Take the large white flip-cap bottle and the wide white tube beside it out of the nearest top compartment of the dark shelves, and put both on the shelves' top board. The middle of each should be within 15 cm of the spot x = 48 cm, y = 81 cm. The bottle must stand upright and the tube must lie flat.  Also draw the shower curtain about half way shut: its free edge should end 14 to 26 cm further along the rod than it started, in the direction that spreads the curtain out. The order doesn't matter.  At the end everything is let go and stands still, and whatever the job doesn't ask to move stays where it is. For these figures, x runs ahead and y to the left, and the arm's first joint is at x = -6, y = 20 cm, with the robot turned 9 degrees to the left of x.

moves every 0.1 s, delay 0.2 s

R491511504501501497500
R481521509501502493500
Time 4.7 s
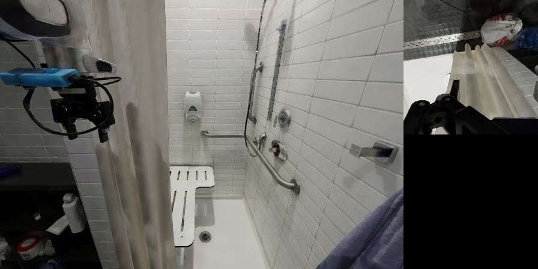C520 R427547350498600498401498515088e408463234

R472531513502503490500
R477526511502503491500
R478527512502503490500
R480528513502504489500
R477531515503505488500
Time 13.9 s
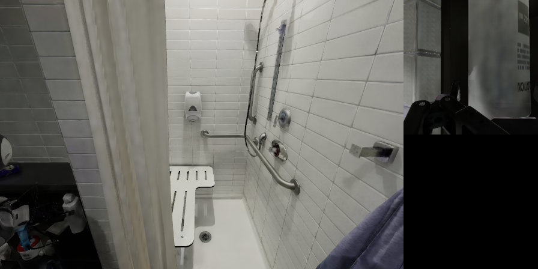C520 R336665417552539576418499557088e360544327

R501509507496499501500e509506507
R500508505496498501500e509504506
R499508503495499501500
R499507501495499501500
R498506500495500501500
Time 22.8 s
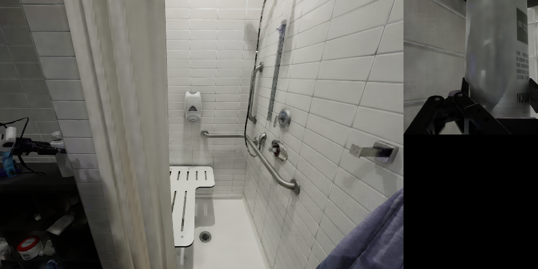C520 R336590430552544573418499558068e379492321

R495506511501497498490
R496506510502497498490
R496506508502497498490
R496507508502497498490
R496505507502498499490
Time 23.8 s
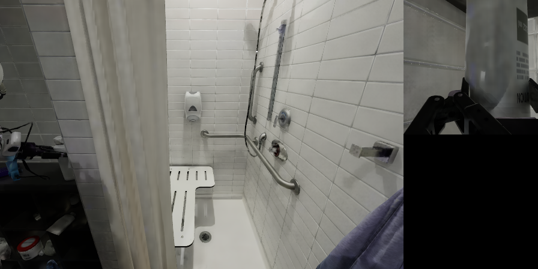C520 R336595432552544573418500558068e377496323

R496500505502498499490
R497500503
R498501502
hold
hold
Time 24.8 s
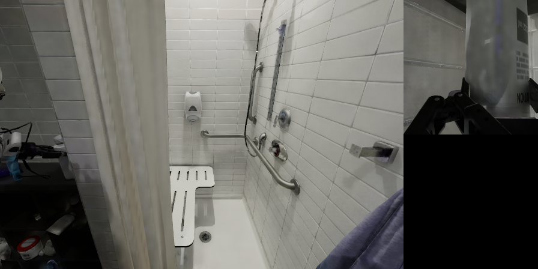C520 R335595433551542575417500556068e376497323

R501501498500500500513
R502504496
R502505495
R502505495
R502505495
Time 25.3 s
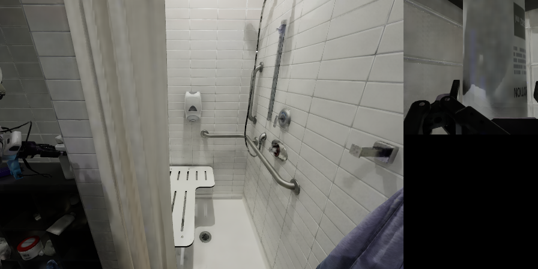C520 R335593434551542576417499556088e376497323

R502504496
R502503497
R501501498
hold
R493498487
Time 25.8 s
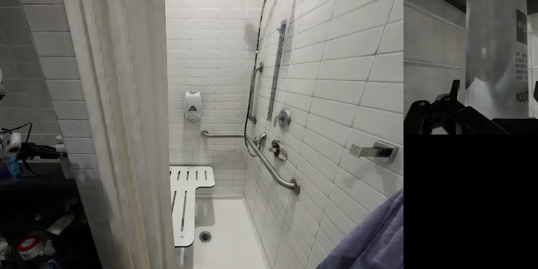C520 R335595433551542575417500556088e376497323

R485497475
R478496463
R475494455
R475494452498502500500
R478495452498502500500
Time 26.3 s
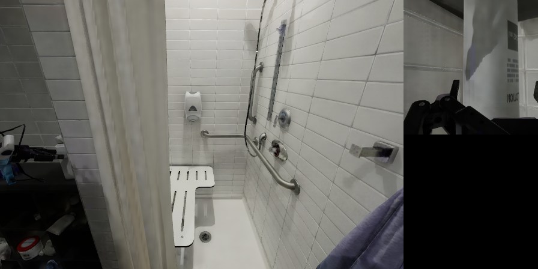C520 R329596427549542576416499555088e374496321

R485508458493503500500
R492521463489504500500
R497526470487504500500
R499533475485504500500
R497540477483504500500
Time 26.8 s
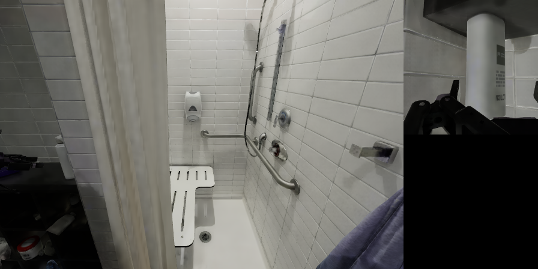C520 R322599411550547573417502556088e371495318

R495546477481503500500
R494537484484502501500
R491539489485501503500
R490542491486499504500
R489548489485499505500
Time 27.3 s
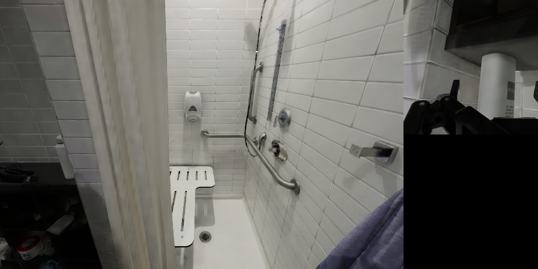C520 R322612403552557564419511557088e370498320

R488553490486496506500
R487555492488495507500e499523514
R486555494490493507500e499524513
R487554499493490508500
R487553502496488509500
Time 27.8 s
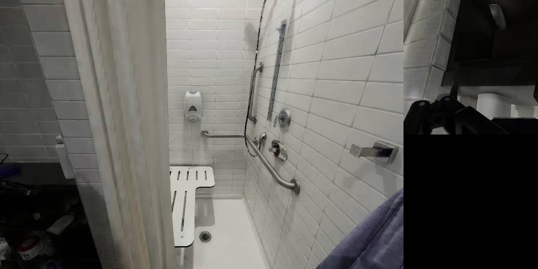C520 R320629398545568558415513552088e370504324

R488554504498487510500
R492540503498491508500
R492540502499491508500
R490540502499490509500
R487545502500488510500
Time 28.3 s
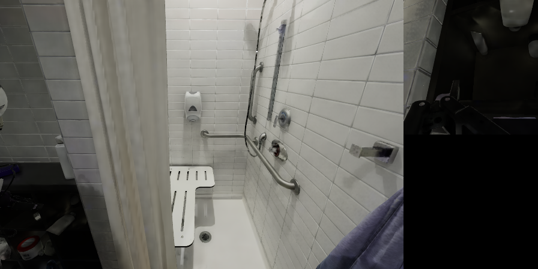C520 R317646398531573561408506539088e370511328

R491537501499491508500
R492540503499491509500
R490542506499490510500
R488544510500489511500
R490538510499492508500
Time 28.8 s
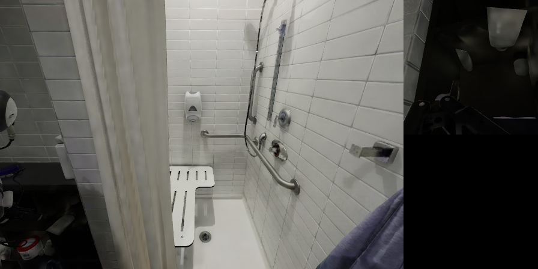C520 R315659397516575565404497526088e370518330

R491536511499493508500
R489531512499493507500
R489528513500493507500
R491525512500494506500
R491522511500496506500e514528511
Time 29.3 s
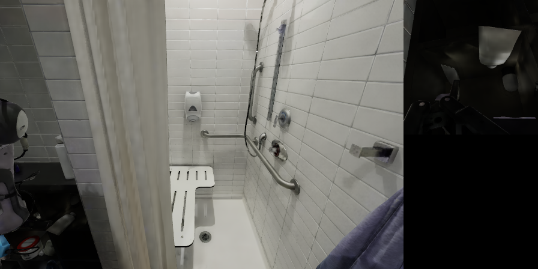C520 R314671398503576565402490516088e372526333

R491519510499496505500e516527512
R491517509499497505500
R493515510499498505500
R492514509499498505500
R491514508499497505500e519524510
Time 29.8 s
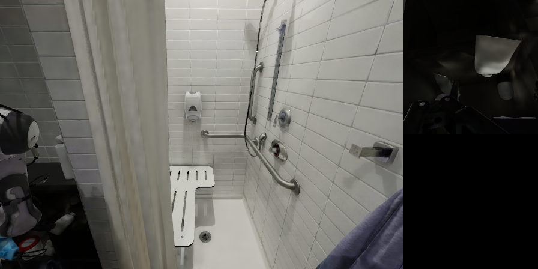C520 R314676400498575566401487511088e375532336

R490511507499498504500e517521509
R492508507499499504500
R495506508
R494503508
R493502507
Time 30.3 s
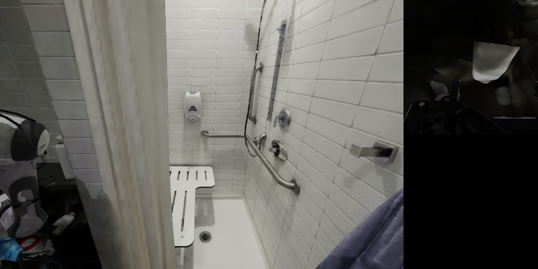C520 R314679400494576565402484509088e378536337

R493502507
R495502506
R498503505
R500503503
R500502501
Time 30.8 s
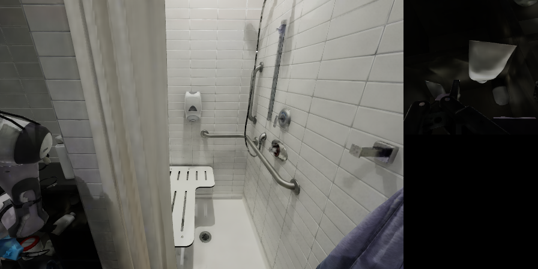C520 R312680402492576565402482509088e379537338

hold
hold
R500498499
R500498499
R501498499
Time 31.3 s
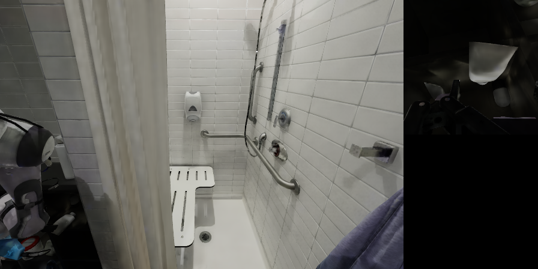C520 R312680402492576565402482509088e380540338

R501498499
R501498500
R501498499
R501498499
R500509510502499499500
R500520519503499499500
R499525523504498499500
R498533527504498500500e501548497
R496536526503498500500e500553494
R495536525
R494529519
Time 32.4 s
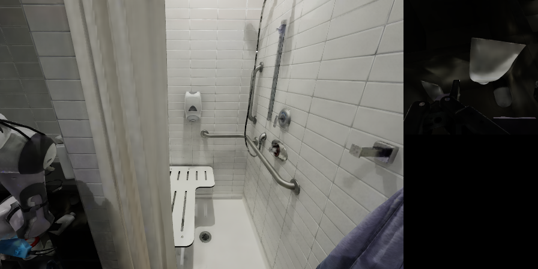C520 R313685409492573568402483506088e380546338

R492525516
R491521514
R491518513
R492517511
R493516509
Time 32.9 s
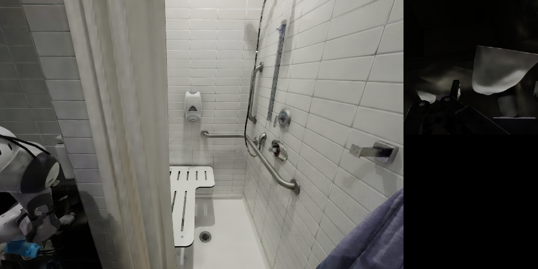C520 R312692414492572569401484506088e379557336

R494514506e491521490
R494513505e490520489
R494513506
R494512507
R495511505
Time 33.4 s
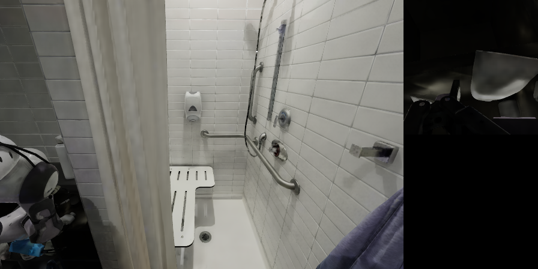C520 R312695417492572569402484506088e379563334

R497510503
R498508501
R498507500
R498504501
R499502501
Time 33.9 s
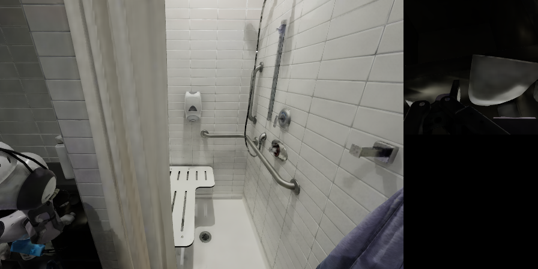C520 R311697418492572569402483506088e377566332

hold
hold
hold
hold
hold
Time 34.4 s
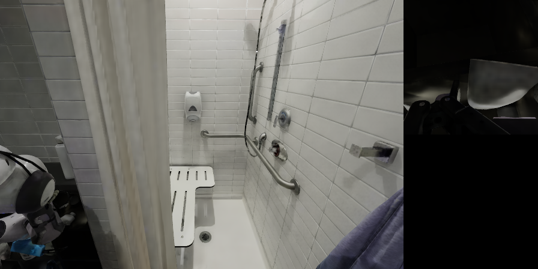C520 R310698418491572568402483505088e377568331

hold
R501500500500500500460
R501500500500500500460
R501500500500500500460
R500500499500500500460
R500500499500500500460
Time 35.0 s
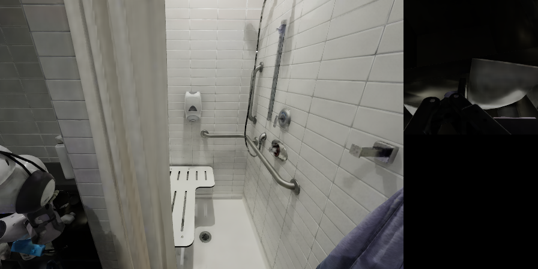C520 R311698418491572568402483505065e377568332

R500500499500500500460
R500500499500500500460
R500500499500500500460
hold
hold
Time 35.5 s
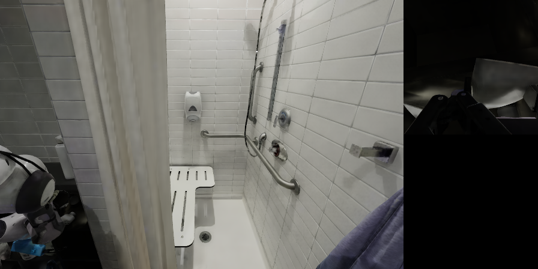C520 R310698418491572568402483505063e377565332

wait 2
R501489494
R502478489
R502461476
R503444467
R504430460
R506422454
R509436464e515421513
R509434463503500499490e521426509
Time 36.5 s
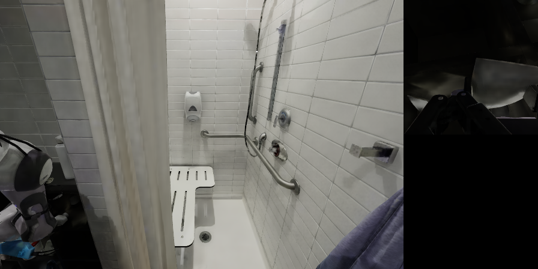C520 R308687408490574567402482506063e377550336

R509433461
R507427462502502500490
R503419465503503500490
R503433477503503499490e519443496
R502429483503504499490e520445494
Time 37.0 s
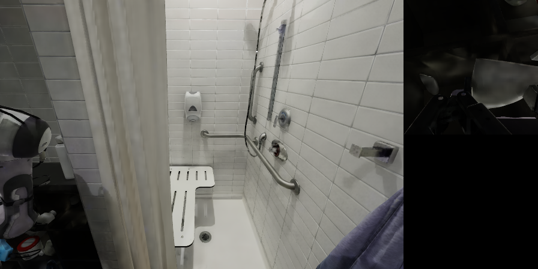C520 R307668394491574566402482507063e381529338

R502427487503506499490
R501420492502507498490
R498412496503507498490
R499430499503505497490
R499429502504505497490
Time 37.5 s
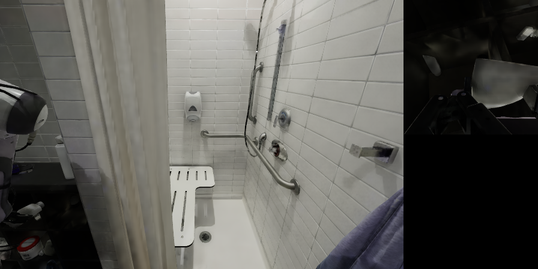C520 R304646389495574567403481514063e385512335

R499428505503507497490
R497423515503508497490e511461481
R494417524503508497490
R497436521503506498490
R500458516502503498490
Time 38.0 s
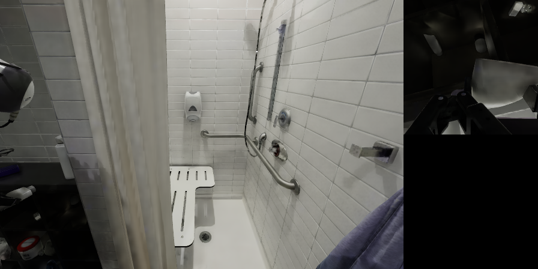C520 R301623391501574568404482522063e386500330

R503478509502502498490
R503489505
R502491504
R502491504
R501491503
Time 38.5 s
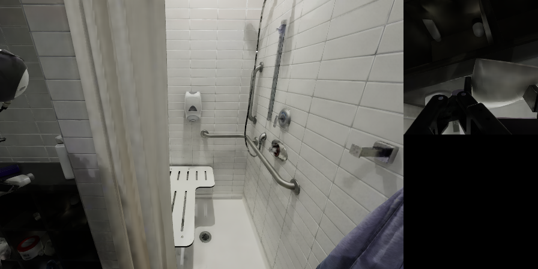C520 R301615394503573568405482524063e388495327

R500491503
R499493503
R500495503
R500497502
hold
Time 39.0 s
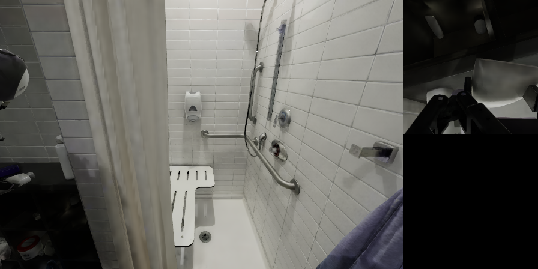C520 R301613395505572569405483524063e388494327

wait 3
R497502514
R494504529
R491506542
R491510536
R488515538
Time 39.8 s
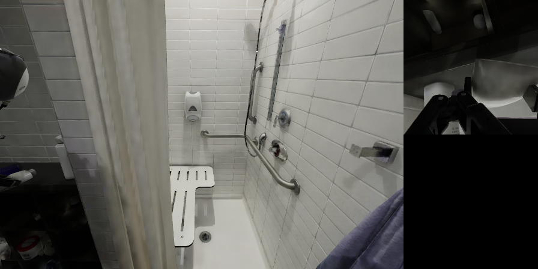C520 R301610401505571570405483524063e388496328

R485519540497499501490
R482519545497498502490
R484518537498498502490
R483520538498498502490
R483521538
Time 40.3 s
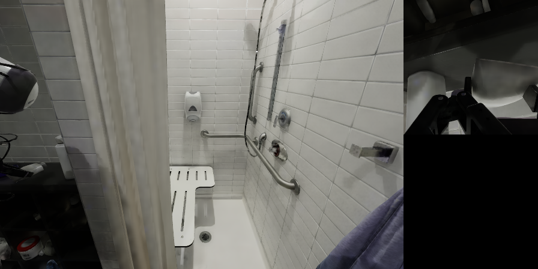C520 R299611415506571570405484525063e388502332

R482520538
R483520533
R485524526
R487528519
R489529514
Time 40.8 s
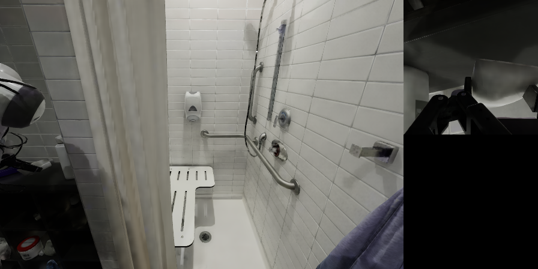C520 R297613427506572570405484525063e386511335

R490528512
R491525510
R492520509e488518501
R492519507
R493519505
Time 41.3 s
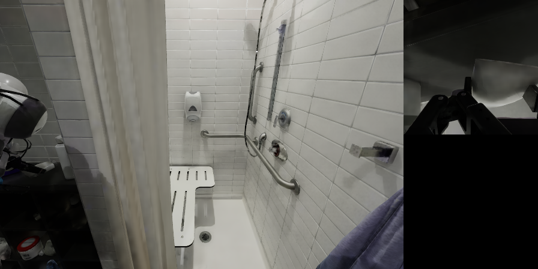C520 R296619430506573569405484526063e384517336

R493520503
R493520502
R494518502
R494515503
R494513503
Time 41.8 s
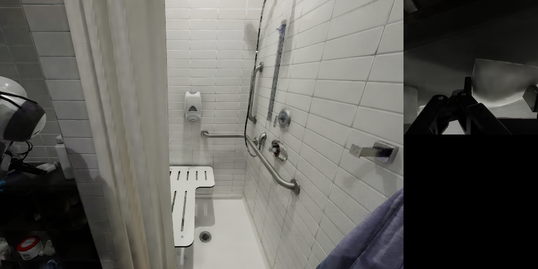C520 R296621431506572569405484525063e382519336

R494512503
R494512502
R495511501
R497508501
R498504501
